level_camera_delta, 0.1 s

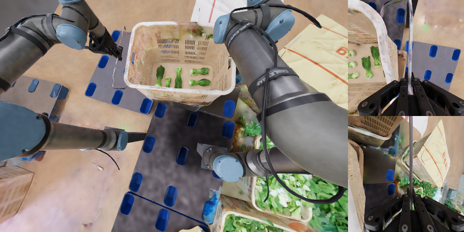R 438 538 430, 57 81 -8, 81 -58 -11, 9. L -401 551 479, -4 100 -1, -99 -4 14, 10. Camera 1295, -8 98 17, 100 8 0

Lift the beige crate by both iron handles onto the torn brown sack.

R496499501500502498491 L499497518501502500490
